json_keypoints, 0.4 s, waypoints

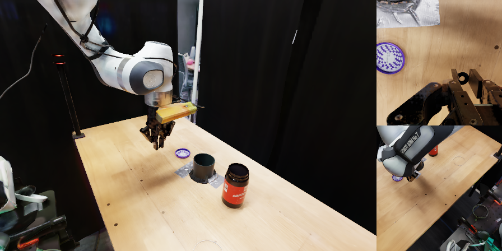R 537 221 107, -2 4 -100, -98 -18 2, 18. Camera 307 -316 487, 49 74 -46, 84 -54 4
{"arm": {"points": [540.2, 216.8, 227.1, 555.9, 224.5, 106.9, 518.9, 217.8, 107.5]}}

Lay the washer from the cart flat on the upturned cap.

{"arm": {"points": [653.6, 248.2, 180.3, 663.1, 248.4, 60.2, 642.8, 248.6, 60.4]}}
